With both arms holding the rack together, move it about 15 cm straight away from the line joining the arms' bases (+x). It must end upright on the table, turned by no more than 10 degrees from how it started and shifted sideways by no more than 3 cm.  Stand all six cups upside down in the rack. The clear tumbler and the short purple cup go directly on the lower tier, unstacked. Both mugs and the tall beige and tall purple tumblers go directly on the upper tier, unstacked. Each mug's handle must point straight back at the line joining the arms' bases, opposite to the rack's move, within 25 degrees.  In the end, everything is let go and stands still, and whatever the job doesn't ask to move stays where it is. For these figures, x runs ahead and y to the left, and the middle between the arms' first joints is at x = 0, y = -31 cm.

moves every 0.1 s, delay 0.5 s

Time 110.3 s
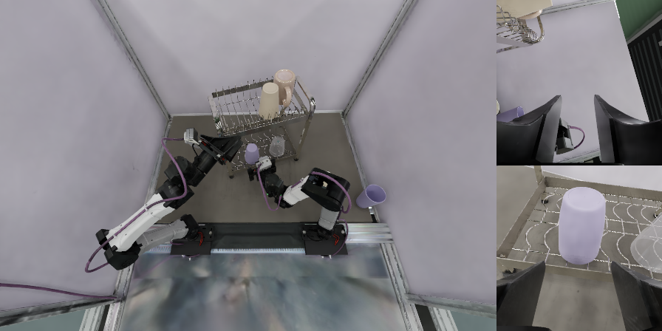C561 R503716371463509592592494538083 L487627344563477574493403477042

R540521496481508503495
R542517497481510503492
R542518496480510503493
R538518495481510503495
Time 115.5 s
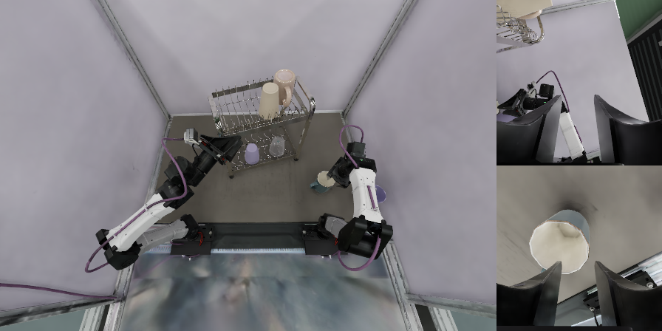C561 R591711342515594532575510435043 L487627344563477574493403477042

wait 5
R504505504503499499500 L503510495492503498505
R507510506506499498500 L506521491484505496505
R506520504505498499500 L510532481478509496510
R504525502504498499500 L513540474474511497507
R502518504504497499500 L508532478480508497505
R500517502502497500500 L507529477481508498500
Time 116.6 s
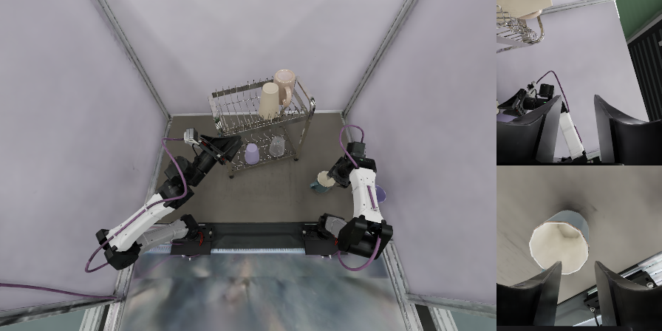C561 R591711342516593532575510434043 L487627344563477574492403477043

R499517500501497501500 L508531476481508498500
R498516498 L508529477482508499500
R498514497 L509528474484509500500
R497510498500498501500 L508525474486509500500
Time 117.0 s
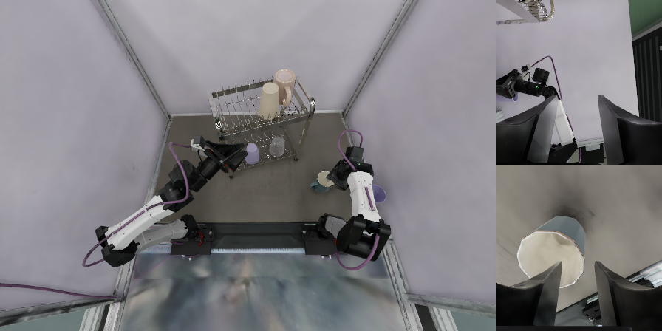C561 R592718342517593533574510434043 L491634337570487570487401495053

R498505500 L505519481490506501500
R498503500 L502515490493503501500
R498501501501498501460 L498508500496499501500
R498501500500498501460 L498506502498498501500
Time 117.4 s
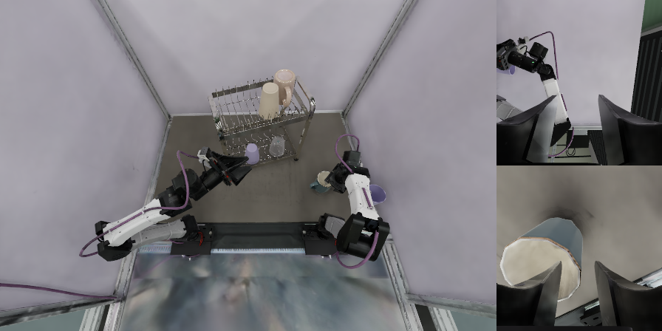C561 R592724341517593532575509434043 L494640329577496564485402512053

R498501500500498501471 L498506502498498502500
R497500500501498502494 L499506502498498502500
R497500501501498502494 L499505501
R498500500501498501493 L500503500
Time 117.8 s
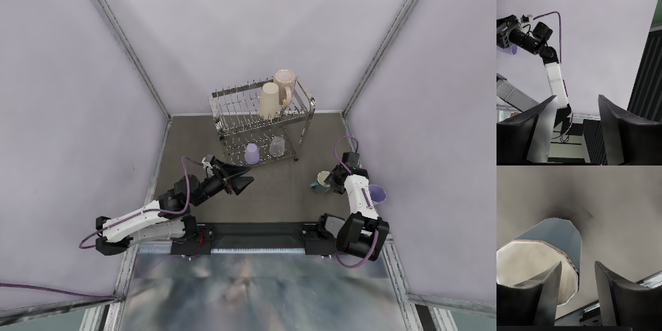C561 R592725341517593532575509434036 L495644322582500557485403521053

R498500500
hold
hold
hold
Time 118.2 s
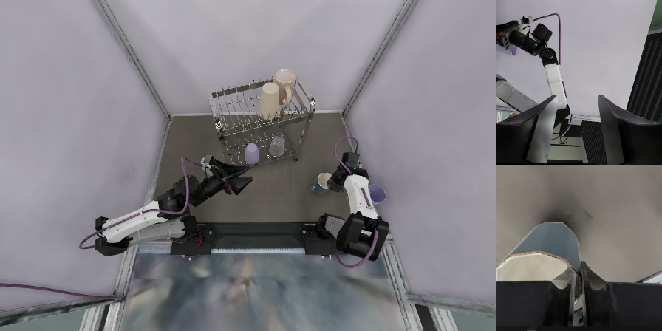C561 R592726341517593532575509434007 L495644323581501558485404522053

R494489497499501504493
R491478493497502506493
R483466498501501507493
R478456506507501508493
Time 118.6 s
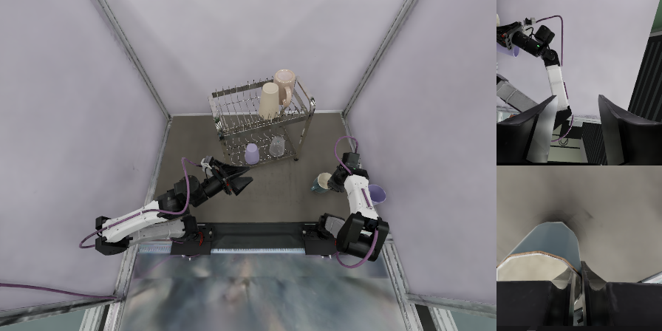C561 R592726341516593532576509435007 L495645323581502559485404523053

R482462510509501506493
R476462511512500507493
R472463512513499509494
R472464512513499509493
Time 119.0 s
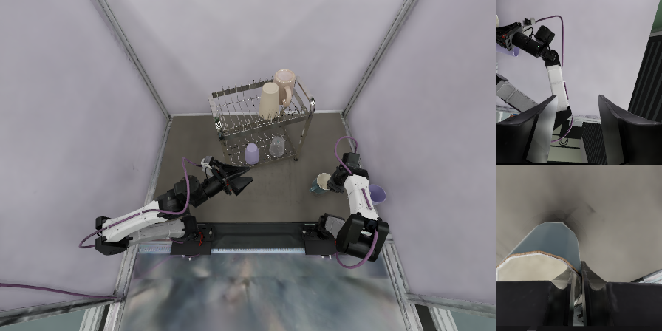C561 R591726339513594531576510436007 L495645323581502559486404523053

R469459516517499510493
R467457517518499510493
R467458516518498510493
R466454517519498512493
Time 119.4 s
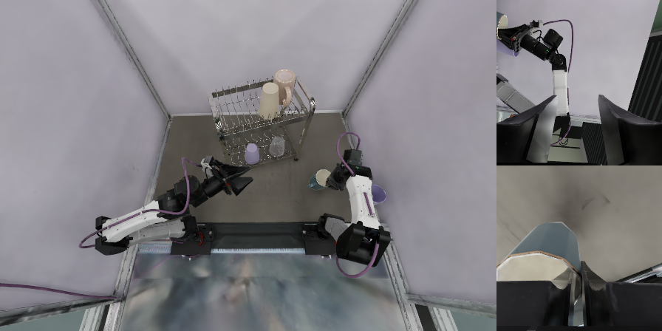C561 R585716340507593537576519438007 L495645323581502559486404523053

R466452518520498513493
R467452519521498512494
R464449520522497513493
R463445522524497514493
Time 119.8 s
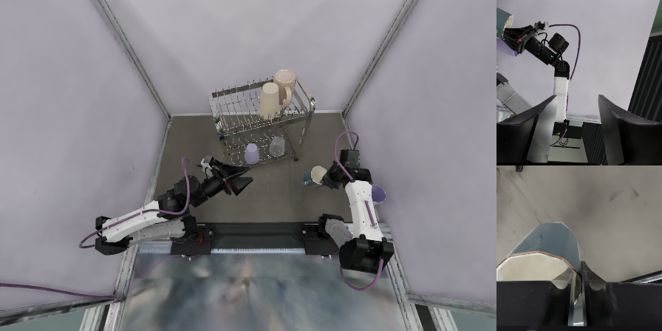C561 R576709342498588547577532444007 L495645323581502559486404523053

R465444523524497514493
R464440524525497515493
R463436523526497516493
R464436523526497516493
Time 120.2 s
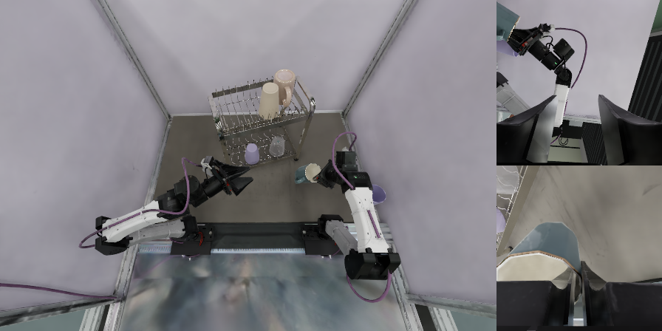C561 R566702343487582556576544452007 L495645323581502559486404523053

R464433521527497517493
R465430521528498518494
R468431520527499518493
R468429519527499519493
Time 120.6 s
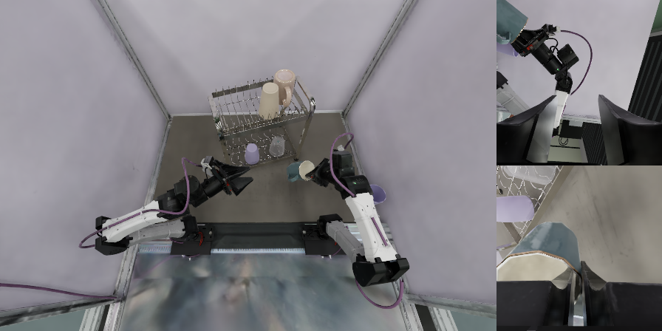C561 R557696344476573564574556463007 L495645323581502559486404523053

R467427517527499520493
R470431516525499520494
R469428513526498521493
R470427511526498523494
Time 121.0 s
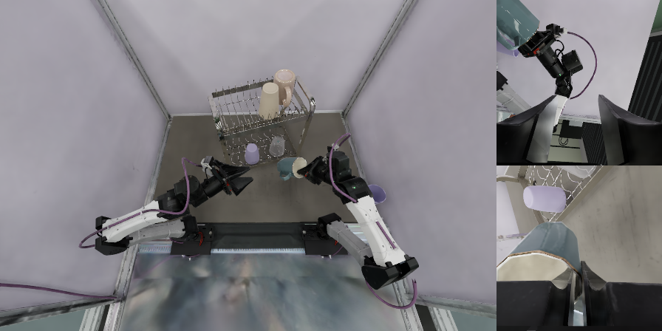C561 R546687345463561570570568478007 L495645323581502559486404523053

R473432509524498522493
R476434506523498522493
R480436505522498522493
R482437504521499521493
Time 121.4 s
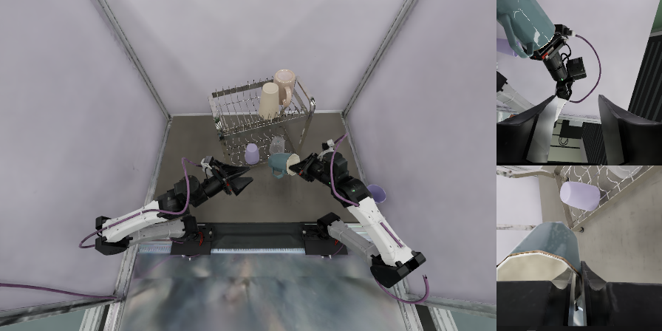C561 R536678345451546574563578493007 L495645323581502559486404523053

R485438503520499521493
R489441503518500519493
R491447503516500518493
R492453501514500517494
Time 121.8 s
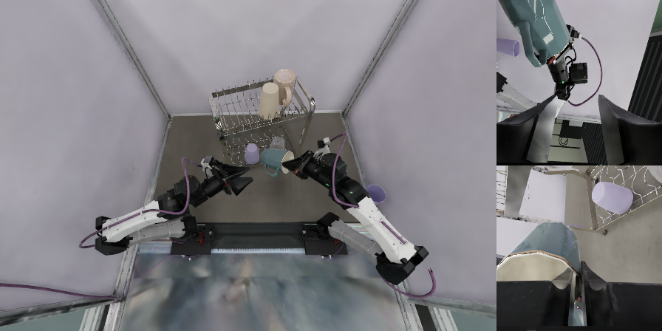C561 R529671345442533575555583505007 L495645323581502559486404523053

R492457499513500516494
R492459498512499515493
R492457498512499516493
R493456498512500516493
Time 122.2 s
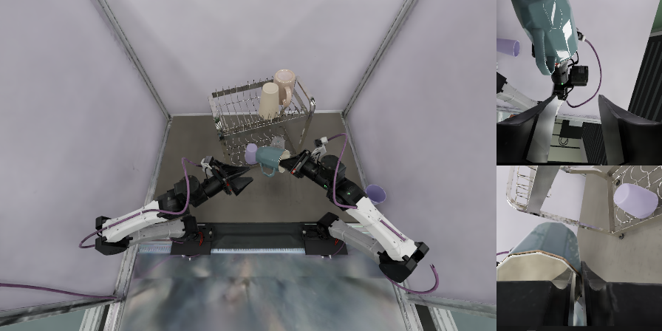C561 R523666344436521574547587516007 L495645323581502559486404523053

R495456500512501516493
R498456501511502515493
R501455503511503514493
R501455503510503514493
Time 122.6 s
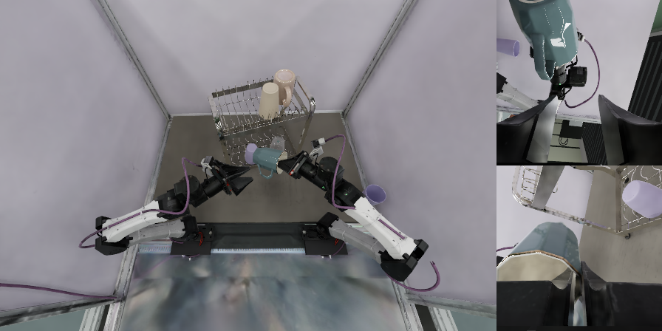C561 R521666343433517572544588520007 L495645323581502559486404523053

R501456503510503514493
R502456503510503514493
R502458503510503513493
R501462502509502511493
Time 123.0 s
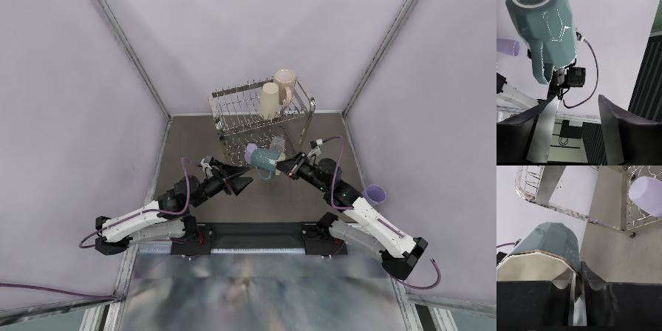C561 R519666342431515570542588522007 L495645323581502559485404523053

R501469502508502509493
R500475501506501506493
R501482501505501504493
R500489500503500502493
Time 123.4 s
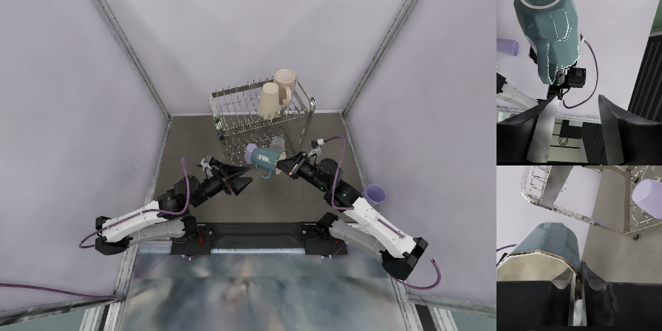C561 R519663343431512571539589523007 L495645323581502559485404523053

R500497500
R499503500
R499505500
R500505500
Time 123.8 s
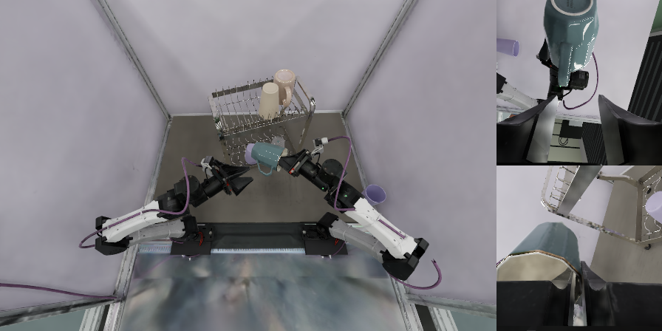C561 R519657343432503573533590528007 L495645323581502559485404523053

R500505500
R500505500
R500505500
R500505501
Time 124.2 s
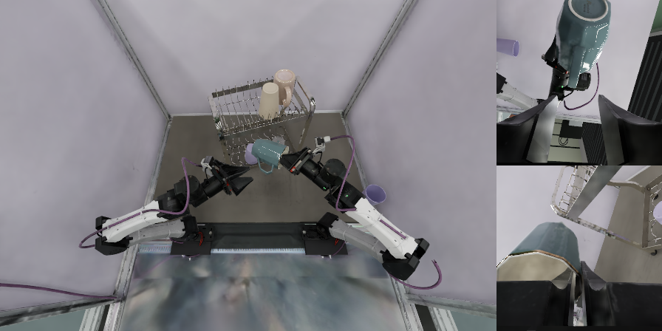C561 R519654343432499573531590530007 L495645323581502559485404523053

R500504500
R500504500
R499503499
R499503499
R499502500
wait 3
L502495501509498499500
L504489501517495499500
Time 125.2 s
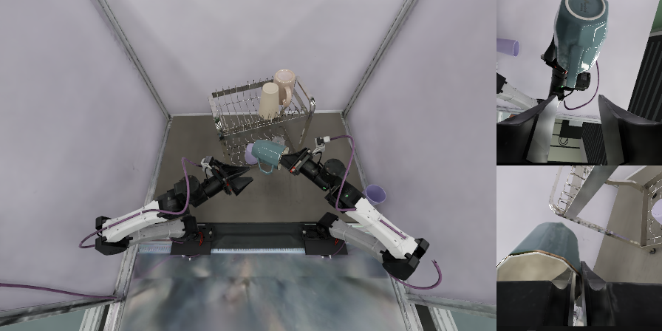C561 R519654343432500573531590529007 L495645323581502559485404523053

L514497497520497500500
L523509495519498502500
L530516509513497505500
L532515522507495506500
L525509527504494504500
L517503525502495502500
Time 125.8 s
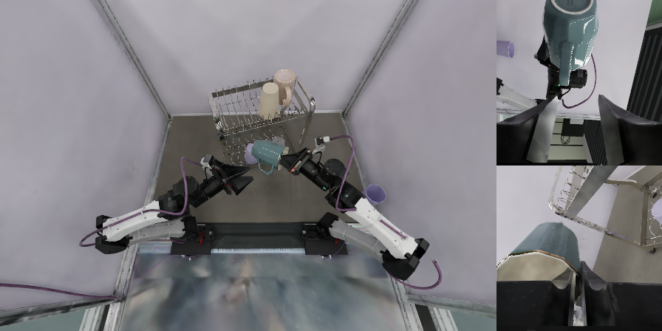C561 R519654343432500573532590530007 L495642321581495558483403515053

L507493516502497499500
L501486510502498497500
L500487506502498497460
L500490505502499498460
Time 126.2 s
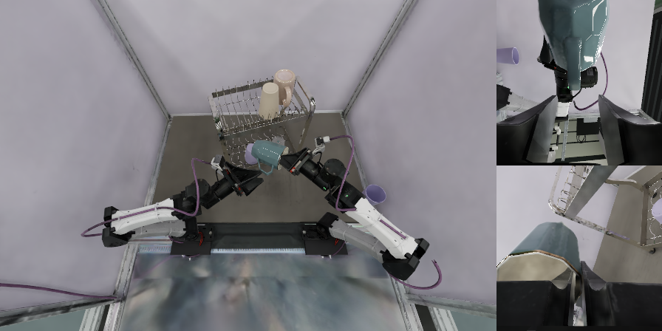C561 R519654343432500573532590530007 L505648322581493558489401503053

L499493505501499499460
R500497500 L500502504500499502485
R500497500 L500502505500499502487
R500497500 L500502504500499503487
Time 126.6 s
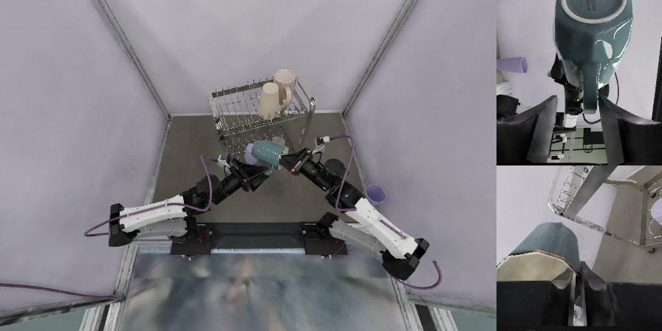C561 R519655343432500573532590530007 L509650327580495560492400503048

R500498500 L500502504500499502487
R500498500 L500503504
L500503503
R500499499500500501535 L500504503
